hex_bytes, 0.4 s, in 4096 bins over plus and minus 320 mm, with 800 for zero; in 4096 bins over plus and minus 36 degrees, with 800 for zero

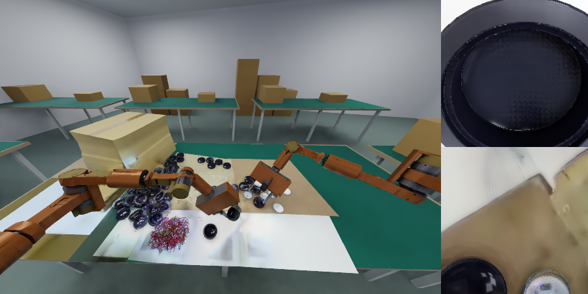R 179 524 380, -47 85 -25, -78 -27 57, 79. L 53 531 300, 60 80 -3, 80 -60 1, 62. Base. Camera 635, 0 54 84, 100 0 0

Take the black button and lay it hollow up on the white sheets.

7797C18159B46026360F57BB7B884AA5282A7DD563800800800
